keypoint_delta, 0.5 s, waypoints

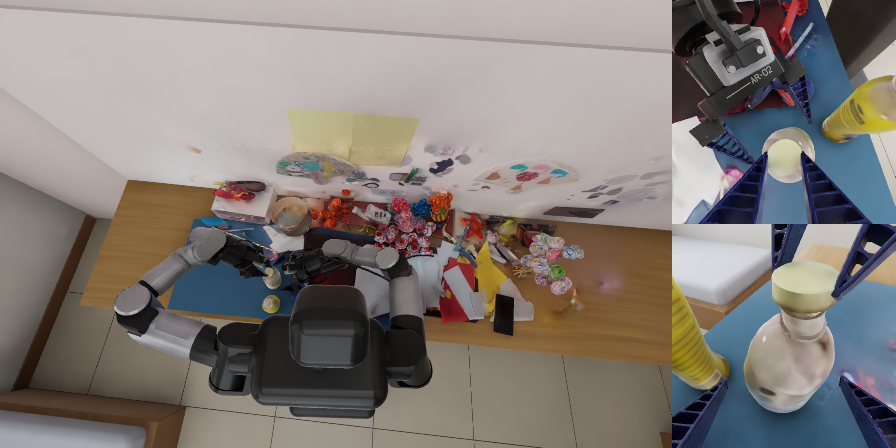R -253 1191 199, -89 38 -26, -30 -4 95, 103. L -272 1098 206, 54 81 -23, -34 -4 -94, 31. Camera 1244, -1 94 34, 100 1 0

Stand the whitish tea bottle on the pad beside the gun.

R500500500501500496498499505 L500502499495498486505500515
